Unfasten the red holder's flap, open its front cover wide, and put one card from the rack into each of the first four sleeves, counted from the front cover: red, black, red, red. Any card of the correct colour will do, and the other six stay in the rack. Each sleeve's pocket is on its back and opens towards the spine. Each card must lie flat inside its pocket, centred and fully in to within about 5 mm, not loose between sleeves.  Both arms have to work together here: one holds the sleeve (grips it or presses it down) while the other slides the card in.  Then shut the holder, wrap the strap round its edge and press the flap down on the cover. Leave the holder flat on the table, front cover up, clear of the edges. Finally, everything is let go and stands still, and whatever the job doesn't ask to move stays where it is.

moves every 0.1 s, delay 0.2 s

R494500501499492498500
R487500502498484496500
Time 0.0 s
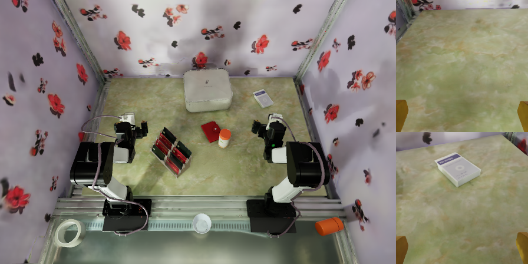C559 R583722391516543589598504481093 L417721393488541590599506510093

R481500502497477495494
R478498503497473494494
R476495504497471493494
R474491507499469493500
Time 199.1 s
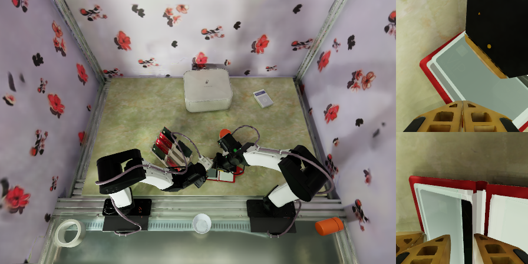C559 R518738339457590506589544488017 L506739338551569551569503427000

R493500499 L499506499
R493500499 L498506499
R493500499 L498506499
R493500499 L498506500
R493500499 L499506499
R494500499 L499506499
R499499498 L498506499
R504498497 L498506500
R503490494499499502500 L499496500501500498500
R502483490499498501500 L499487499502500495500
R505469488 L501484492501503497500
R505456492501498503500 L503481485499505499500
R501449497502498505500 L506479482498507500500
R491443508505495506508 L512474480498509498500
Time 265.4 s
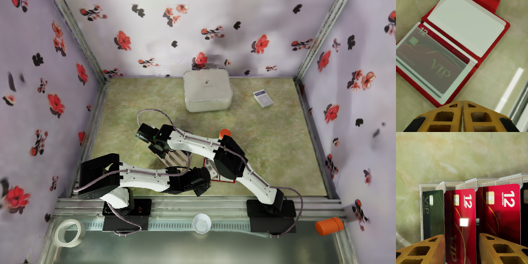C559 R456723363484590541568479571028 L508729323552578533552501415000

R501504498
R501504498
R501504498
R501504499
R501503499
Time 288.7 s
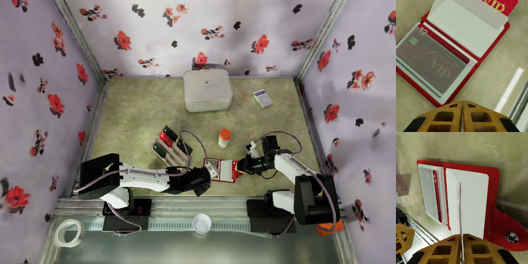C559 R539729335429569508569572495000 L508729323552578533552501415000

R479484505498503501500
R479487507498504502500
R477492511500504504500
R476495514502505506500
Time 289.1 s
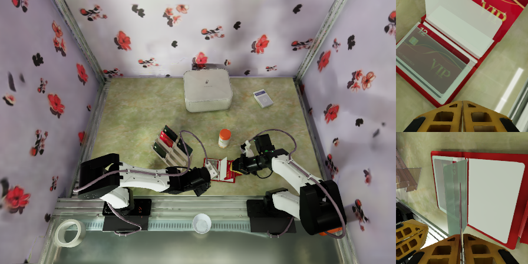C559 R533726333429570505569572494000 L508729323552578533552501415000

R475501515503504506500
R475509512502504505500
R478516510501504504500 L497501506502496498500
R479518511502504504500 L494502512504492495500
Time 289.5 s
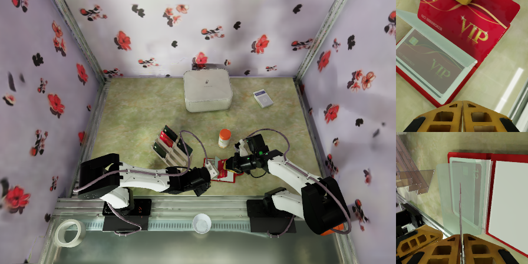C559 R524726334425566505566575493000 L508729323552578533552501415000

R496508512503504506500 L492503516506489494500
R509497512505504507500 L494500519506488493500
R517490509505503508500 L498495520507488492500
R514490504504500507500 L500493518506490492500
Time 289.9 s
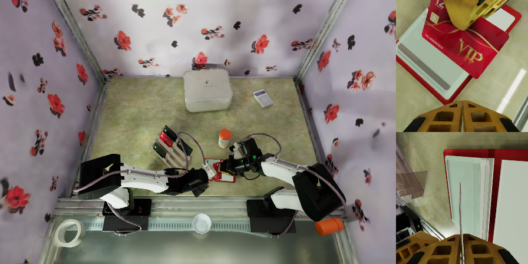C559 R522731335424565507564576489000 L506732324552577537556502417000

R511495497502497506500 L498495517505490493500
R510500492500495505500 L497496516505491494500
R511502492500496505500 L496497515505491495500
R510502492500496505500 L496497515504492495500
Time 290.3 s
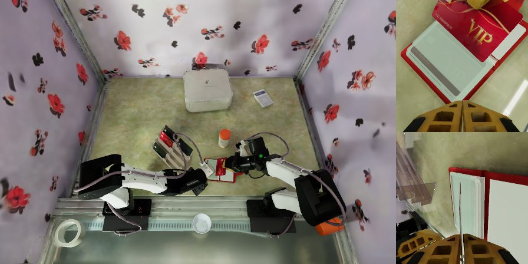C559 R526728338421560512560580491000 L506731326553573542561502420000

R509502491499496505500 L497497514504492496500
R509503491499496504500 L496498514504492496500
R509503491498497504500 L497498513504492496500
R506504490498497504500 L496500512503493497500
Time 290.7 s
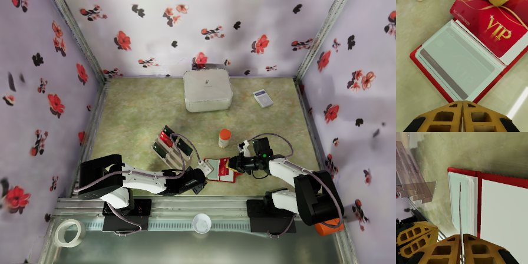C559 R529728338419558513557582493000 L505731328554571546564501423000

R503503490497497503500 L497500510503494498500
R501503491497497503500 L497500509502495498500
R500502493497498503500 L496501508502495499500
R500501494497498502500 L496502508502496500500
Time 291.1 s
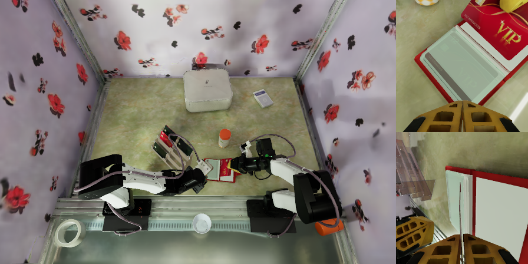C559 R531729337418556512556583494000 L505730330554569548566501425000

R500501494498498502500 L497502507502496500500
R501501495498499502500 L498502504
R501501496 L498503502
R500501497 L499502500
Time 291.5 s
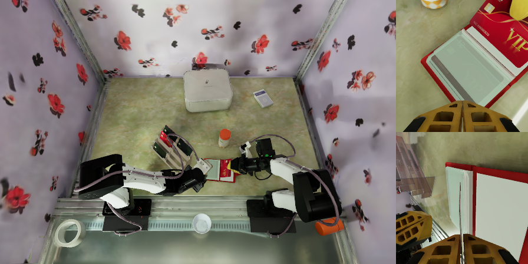C559 R531729336417555510555583494000 L505730332553567552569501427000

hold
hold
hold
L507506507
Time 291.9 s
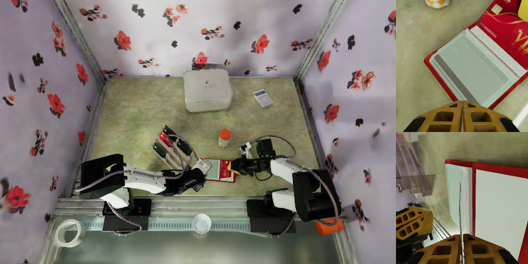C559 R531729336417555510554584493000 L504731332553567552569502428000

L512510513
L514509515
L519503512500503497500
L523497508501505495500
L522496505501505495500
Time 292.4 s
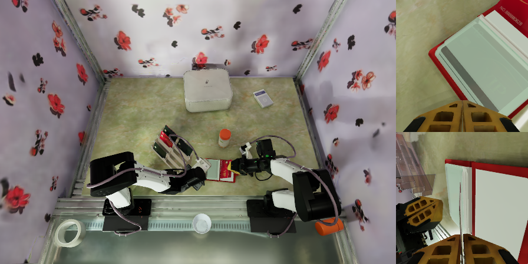C559 R531729335417555509554584493000 L503737336547570554572504431000

L518495502500505496500
L516491500500505496500
R500500503 L515490500500505496500
R499501505 L514491499500505497500
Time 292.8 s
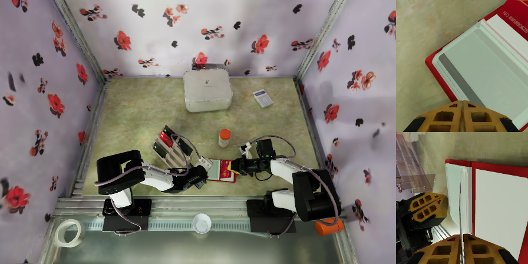C559 R531729335417555509554584493000 L505738337548569554572504431000

R498501505501501501500 L514495499500505498500
R497500507 L512499499499504499500
R497499508503501502500 L507505499499503501500
R497499506503501502500 L501509499499502503500
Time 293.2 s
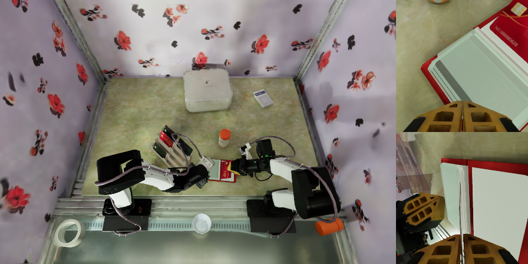C559 R531730335417555509554584491000 L508737337551568553571502429000

R497498505503500501500 L500509500499501503500
R498497504503500501500 L498510499499501504500
R498496505503499501500 L497509498498501504500
R498496505503499501500 L496509497498502504500
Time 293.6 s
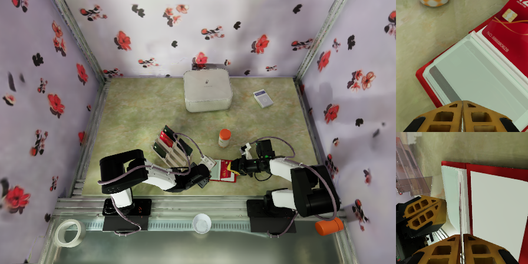C559 R531731336417555510554584490000 L509737338552567553570502429000

R498496504503499501500 L495509497498502504500
R498497504 L495510497498502504500
R498497503 L495509497498501504500
R498497503 L495509497498501504500
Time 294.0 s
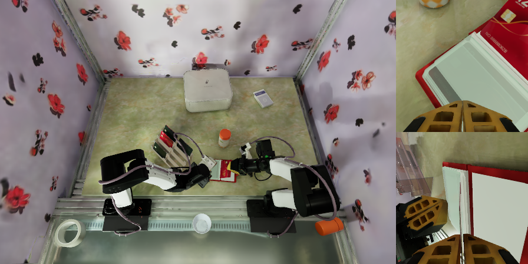C559 R531731336416554510553584491000 L510737338552567553570502429000

R499498502 L495509497498501504500
R499498502 L495509497498501504500
R500499502 L495509497498501504500
R500499502 L495509496498501504500
R500499502 L495508496498501504500
L495508496498501504500
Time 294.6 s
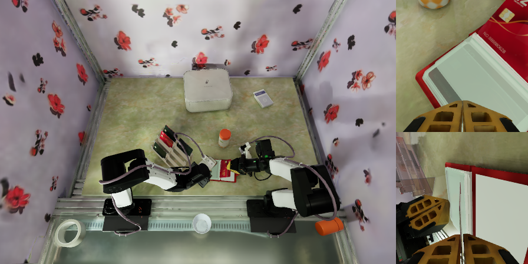C559 R531730337416554510553584492000 L510738338552567553570502429000

L495508496498501504500
L494508496498501504500
L495508496498501503500
L495502496499501502500
L494496496499501500500
L497492496500501499500
L500488495500501497500
L500488495
L499488496
L500491496500501498500
L500494496500501499500
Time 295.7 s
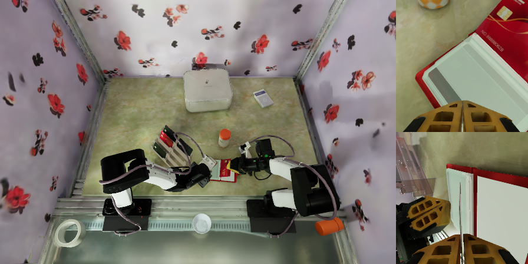C559 R531730337416553510553585493000 L510737338552567553570502428000

L500497496500501500500
L500499496499501501500
L501501496
L501503496
L501506496499501502500
L500507496499501503500
L500508496499501503500
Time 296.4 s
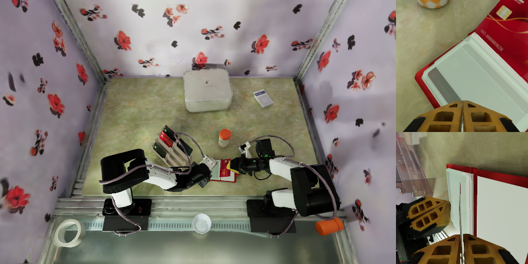C559 R531730337416553510553585493000 L510738338552567553570502428000

L498508495498501503500
L497508495498501503500
L497508495498501503500
L497508495498501503500
